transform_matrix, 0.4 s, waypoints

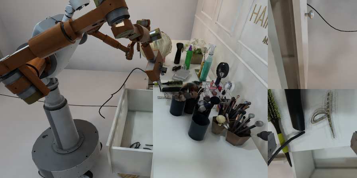R 532 -18 148, 40 26 -88, -17 -92 -35, 67. L 427 464 68, -1 1 -100, -100 1 1, 84. Camera 459 -862 643, -8 82 -56, 99 10 0
right matrix: 0.902 -0.172 0.397 0.532 -0.290 -0.921 0.259 -0.018 0.321 -0.348 -0.881 0.148; gripper: 0.067
left matrix: -0.012 -1.000 -0.011 0.427 -1.000 0.012 0.009 0.464 -0.009 0.011 -1.000 0.068; gripper: 0.084

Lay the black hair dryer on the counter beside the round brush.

right matrix: 0.903 -0.168 0.396 0.503 -0.298 -0.908 0.295 -0.043 0.310 -0.384 -0.870 0.174; gripper: 0.066
left matrix: -0.012 -1.000 -0.013 0.426 -1.000 0.012 0.009 0.465 -0.009 0.013 -1.000 0.068
